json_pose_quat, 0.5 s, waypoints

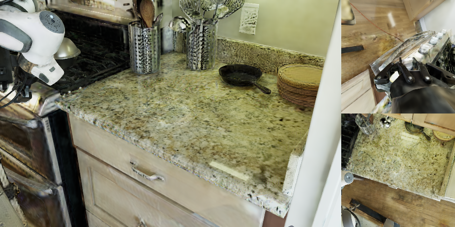R 298 426 13, -23 61 -76, 28 79 55, 41. Camera 57 -601 473, 58 65 -49, 75 -66 0
{"arm": {"position": [0.298, 0.426, 0.013], "rotation": [0.158, -0.097, -0.933, -0.309], "gripper": 0.041}}

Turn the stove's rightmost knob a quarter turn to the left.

{"arm": {"position": [0.299, 0.425, 0.009], "rotation": [0.145, 0.013, -0.981, -0.127], "gripper": 0.000}}
